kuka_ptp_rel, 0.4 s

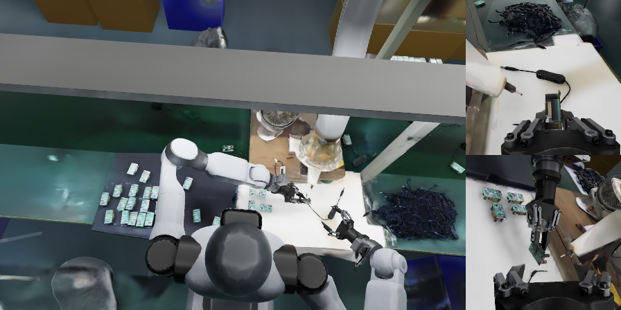R joints -140 57 100 128 20 19 -54, 251 -372 160, 70 44 -57, 72 -38 59, 77. L joints 152 83 -91 -91 -80 8 7, 340 -304 58, -9 -79 -60, -99 12 0, 23. Camera -84 15 1270, 46 2 -89, 8 -100 2

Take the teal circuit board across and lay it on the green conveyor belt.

R: PTP_REL {A1 10.02, A2 15.32, A3 -10.91, A4 5.08, A5 -30.69, A6 19.15, A7 12.76}
R: GRIP(63.1)
L: PTP_REL {A1 -4.09, A2 -1.08, A3 -1.94, A4 2.13, A5 6.93, A6 1.30, A7 16.97}
L: GRIP(11.2)
